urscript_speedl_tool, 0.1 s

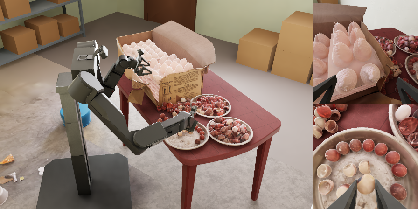R 188 1154 1444, 24 83 50, 86 6 -51, 29. L -48 953 1791, 92 37 13, 14 1 -99, 99. Camera 1217, 0 56 83, 100 0 0

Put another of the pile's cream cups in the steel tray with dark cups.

speedl(in_tool([-0.013, -0.001, 0.021, 0.00, 0.00, 0.00]), a=5) # right
rq_move(194) # right
speedl(in_tool([0.000, 0.000, 0.000, 0.00, 0.00, 0.00]), a=5) # left
rq_move(2) # left
